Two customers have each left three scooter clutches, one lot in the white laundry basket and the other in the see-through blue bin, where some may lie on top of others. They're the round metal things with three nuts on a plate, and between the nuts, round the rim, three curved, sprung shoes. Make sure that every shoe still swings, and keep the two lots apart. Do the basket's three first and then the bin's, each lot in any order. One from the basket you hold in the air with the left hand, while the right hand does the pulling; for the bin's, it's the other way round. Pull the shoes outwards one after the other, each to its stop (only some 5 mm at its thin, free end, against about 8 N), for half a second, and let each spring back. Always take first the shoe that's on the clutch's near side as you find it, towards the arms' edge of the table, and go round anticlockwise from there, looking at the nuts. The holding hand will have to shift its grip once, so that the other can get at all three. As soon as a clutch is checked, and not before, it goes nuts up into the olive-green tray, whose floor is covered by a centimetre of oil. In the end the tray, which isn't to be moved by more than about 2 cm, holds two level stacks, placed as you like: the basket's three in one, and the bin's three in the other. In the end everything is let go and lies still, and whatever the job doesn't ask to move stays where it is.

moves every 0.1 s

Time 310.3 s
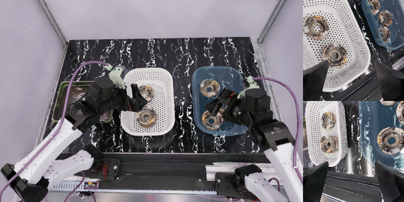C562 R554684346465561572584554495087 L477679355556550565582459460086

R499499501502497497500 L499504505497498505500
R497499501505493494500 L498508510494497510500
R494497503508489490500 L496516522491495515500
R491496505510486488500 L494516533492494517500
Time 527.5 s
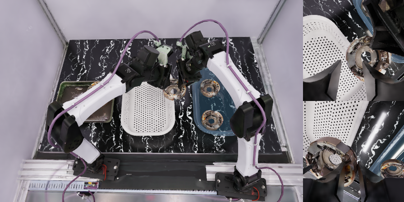C562 R523695381460590516588532536023 L506684379556565552578480441040

L502504504500501500500
L504509505
L505513505
L507517504
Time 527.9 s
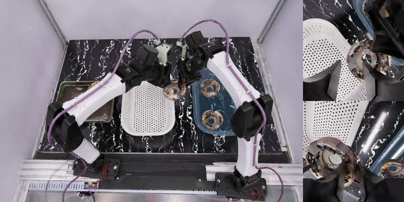C562 R523695381460590516588532536023 L506683380556563553578480441040

L507520504498502502500
L507521503497502503500
L507523503497502503500
L507523502497501503500
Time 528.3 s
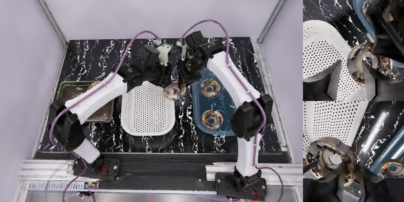C562 R523695381460590516588533535023 L507685382556563553578480441040

L507523502498501502500
L506521501498501502500
L505519501497501503500
L505516500497501503500
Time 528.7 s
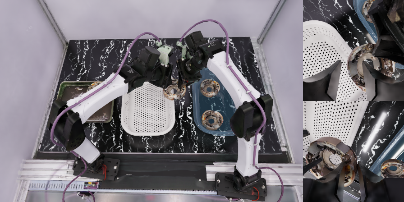C562 R523695381460590516588533535023 L507687382556563554578480441040

L504515500497501503500
L504513500498501502500
L504512500498501502500
L504511500498501502500
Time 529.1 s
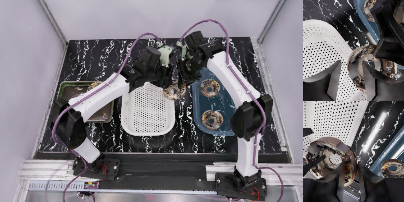C562 R523695381460590516588533535023 L508689383556564553578480441040

L502509499
L501504499
hold
hold
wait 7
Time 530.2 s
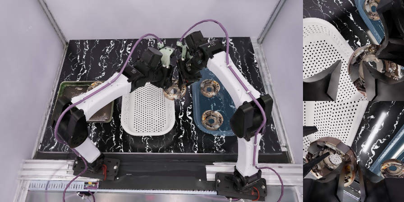C562 R523695381460590516588532535023 L508691383555565552579481441040

L501499498500501500460
L501500497501501500460
L500500498501501500474
L499499500501499499479
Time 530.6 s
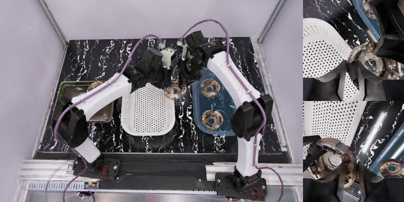C562 R523695382461591517588531535023 L509691382556565551577481439021

L497498501500494500479
L494498501500488500479
L491498502499483500490
L488498503498478499490
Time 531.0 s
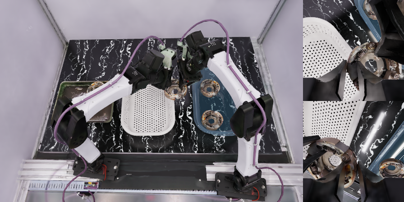C562 R524695382461591517588531535023 L509691382553565554580483442021

L488498504498479499490
R498500500 L488498504498480498490
R498500500 L490498504498484498490
R498500500 L490498503498487498490
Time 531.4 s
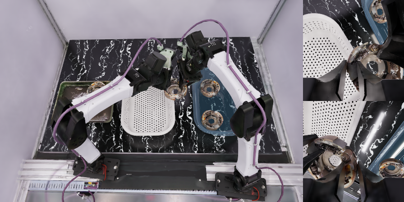C562 R524695382461591517588531535023 L508691382547565559585483450021

R498499500 L491498503498489498490
L491497503498490498490
L491498503498490498490
R498500500 L492498504498491498490
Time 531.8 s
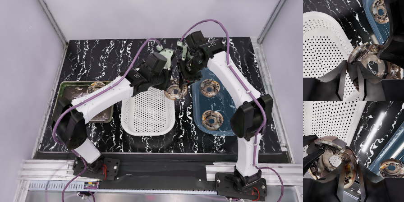C562 R523695382461591516588531535023 L508691381546566560587483453021

L494498503499493498490
L495498504499495499490
L496498504500497499490
L497498504
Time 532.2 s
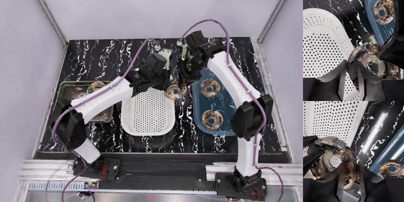C562 R523695382460590517588532536024 L507692381544566561588481457021

L497497504
L497497504
L498498503
L498498503
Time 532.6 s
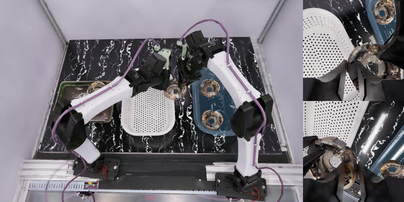C562 R523695382460590517588532536024 L507691381544566561588481458021

R501501499 L499498503
R502501498 L499498502
R502501498 L499498502
R502501498 L499498502
R502501498 L500498502
R501501497 L500498502
R502501497 L500498502
R502501497 L500498502
R502501498 L500498502
R502501498 L500498501
R502501498 L500498501
R502501498 L503498501501506500490
R501501498 L506498500502512500490
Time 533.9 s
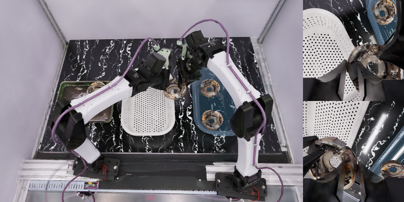C562 R522695382459590517588533535024 L507691382545566560588480457021

R501501498 L509498498502519500521
R502501498 L512498497502523500521
R503501498 L510494496503520500520
R502501500 L511491492503518500500
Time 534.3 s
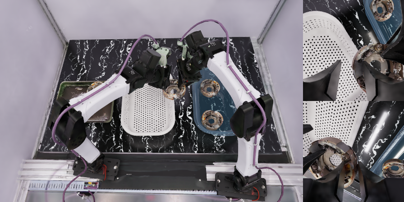C562 R523695381460590516588534533024 L505691383550567555583479449041

R502501501501499499490 L505480490502513500500
R501500502502501499490 L498472490502509500500
R501501502 L497471491502508500500
R502501501504509499490 L499474489499500500500
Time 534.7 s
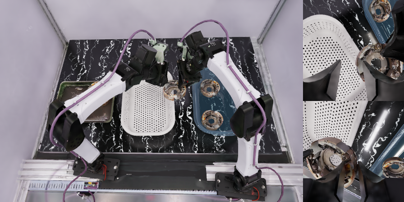C562 R523695380461591514589533532024 L502685384551565557583479448041

R503500502506517499490 L504483484494495501500
R502499503509524500490 L510494475489491503500
R499491507514528502490 L512500470486488503500
R494485512518529504490 L514508467484486504500
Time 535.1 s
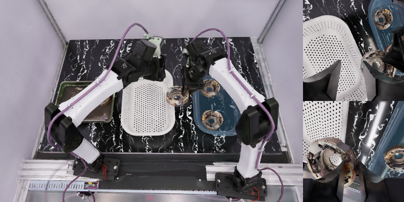C562 R527699374469594518595528515024 L500677383542566563590478463041

R493484516519529504490 L513514468484486504500
R492486520518524505490 L511519473485490505500
R492489523517523504490 L511523475485491506500
R493491524517523504490 L512523476486491506500
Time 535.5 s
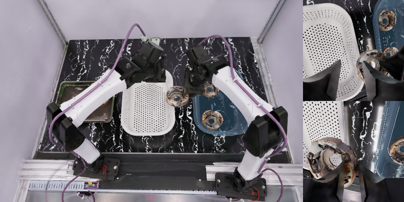C562 R528698371475593528596526498024 L500677380530571563595476482041

R494491524517523504490 L514522476487491505500
R493488524518522504490 L514522476487492505500
R493485525519522505490 L513522478488493506500
R492483528519517505490 L513519481490497505500
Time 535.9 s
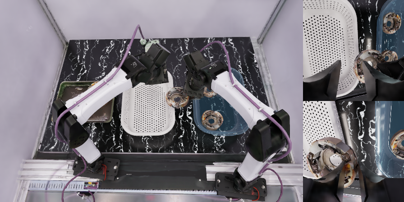C562 R529699369482593533596524483024 L501679379520575563597476498041

R491483529518513505490 L513518481491501505500
R491484530517509505490 L513516481492505505500
R491485529517507505490 L514515482493507504500
R490485529516506505490 L515514482494508504500
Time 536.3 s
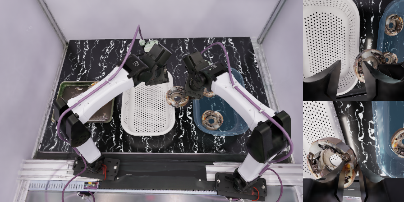C562 R529699370484592535595524479024 L500680379517577562597477502041

R490485528516505505490 L515515482494508504500
R490484527516504505490 L514514484494507504500
R490485525514503505490 L509510489495506502500
R490486523512502505490 L504504494497504500500
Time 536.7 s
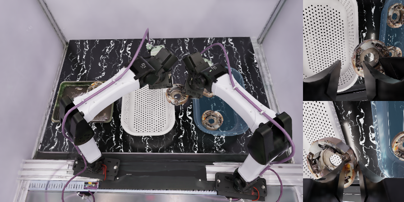C562 R529698372486590541594526477024 L504684375517580557598480498041

R490489520510501505490 L501499497
R491491517508500504490 L500498498
R492493514507500504490 L500497499
R494494510505499503490 L499497500
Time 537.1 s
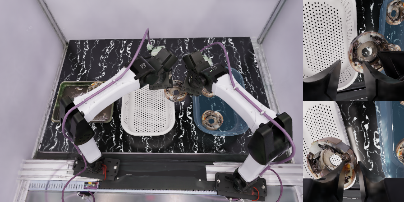C562 R527696375483587546593530478024 L504684375518581556598480497041

R495496507503499502490 L499497501
R497498504 L499497501
L499497501
L499497501
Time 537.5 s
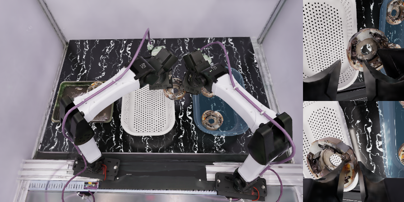C562 R527696376482586548593531478024 L504684375519581556598480496041

L499497500
L499497500
L499497500
L499498501
hold
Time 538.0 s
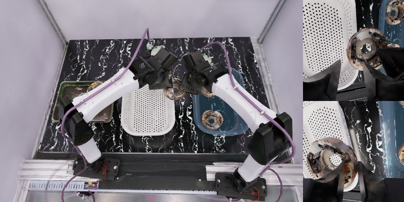C562 R527696376482586548593531479024 L504683374519580556598479496041

hold
hold
hold
L502507502500501500500
L503513504500503500500
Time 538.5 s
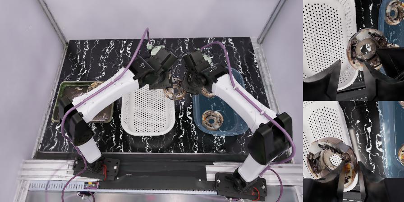C562 R527696376482586548593531479024 L504683375520580557598479496041

L504518505
L503522505
L503519506
L503517506
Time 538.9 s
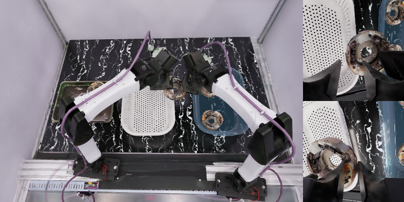C562 R527696376482586548593531479024 L505686376521580557598479494041

L503515505
L502517504
L502519504
L501522504498500502500
